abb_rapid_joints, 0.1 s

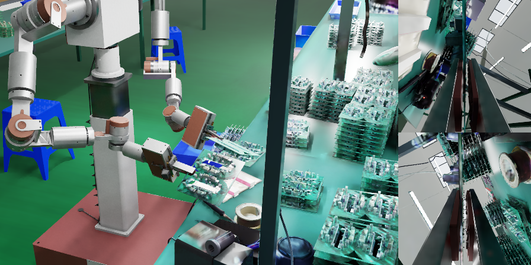R joints 114 -52 -145 -96 -50 56 -147, 547 -433 152, 98 -17 -5, 3 43 -90, 4. L joints -96 -105 155 -51 113 41 123, 529 -112 120, 88 -47 -6, 25 37 89, 3. Torso joints 136. Base. Camera 1070 -1701 918, -33 85 -42, 93 36 0
T_ROB_R: MoveAbsJ [114.2,-52.1,-144.6,-96.4,-50.2,55.5,-147.3], vmax, fine, tool0;
T_ROB_R: g_MoveTo 3.5;
T_ROB_L: MoveAbsJ [-96.2,-105.4,154.6,-51.3,112.8,41.4,122.8], vmax, fine, tool0;
T_ROB_L: g_MoveTo 3.5;
Set_torso [136.0];
Set_base [0.0,0.0,0.0];

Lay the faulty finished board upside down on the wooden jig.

T_ROB_R: MoveAbsJ [114.1,-52.1,-144.4,-96.4,-50.2,55.4,-147.3], vmax, fine, tool0;
T_ROB_R: g_MoveTo 0.0;
T_ROB_L: MoveAbsJ [-97.9,-107.1,156.2,-44.4,117.2,41.2,128.8], vmax, fine, tool0;
T_ROB_L: g_MoveTo 0.0;
Set_base [-0.1,-0.1,0.0];
